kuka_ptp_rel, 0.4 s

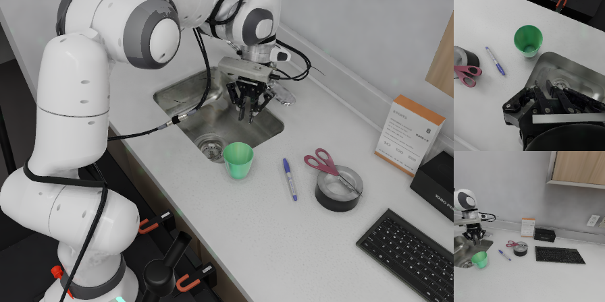R joints 31 28 -14 -102 1 109 -9, 532 156 84, -32 -20 -93, -43 90 -4, 25. Camera -50 -527 968, 40 53 -75, 79 -61 -1

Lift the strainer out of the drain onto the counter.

PTP_REL {A1 4.19, A2 1.82, A3 2.51, A4 -3.51, A5 9.55, A6 11.63, A7 21.41}
GRIP(25.2)
